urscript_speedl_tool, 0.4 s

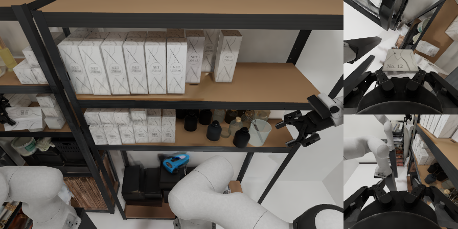R 425 548 502, -77 64 0, 1 1 100, 85. L -734 600 662, 11 96 24, -46 -16 87, 75. Camera 869, 0 66 75, 100 0 0

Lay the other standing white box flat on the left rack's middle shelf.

speedl(in_tool([0.000, 0.000, 0.000, 0.00, 0.00, 0.00]), a=5) # right
rq_move(0) # right
speedl(in_tool([0.162, 0.220, 0.073, -0.25, -0.27, -1.20]), a=5) # left
rq_move(90) # left
